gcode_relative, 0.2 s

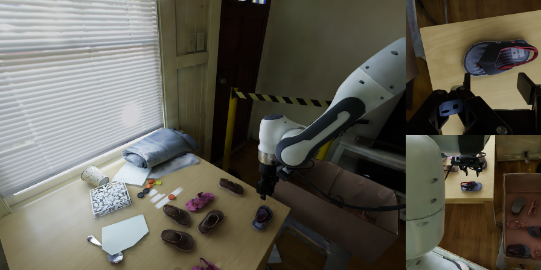R 525 159 123, -16 -3 -99, -18 98 0, 61. Camera 176 702 754, 73 -45 -52, -51 -86 3

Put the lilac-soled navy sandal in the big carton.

G91 G1 X-0.3 Y0.0 Z-1.8 A0.0 B0.0 C0.3 S59.8
